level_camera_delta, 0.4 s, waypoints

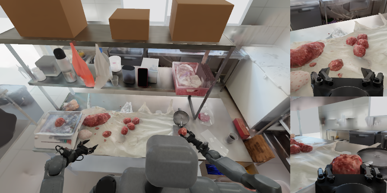R 341 1058 596, -60 16 78, 79 0 61, 62. L -385 953 436, 36 56 74, 90 1 -44, 83. Camera 1145, 1 72 70, 100 -1 0

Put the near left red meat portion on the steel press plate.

R504506496499501500488 L500500500500500500501
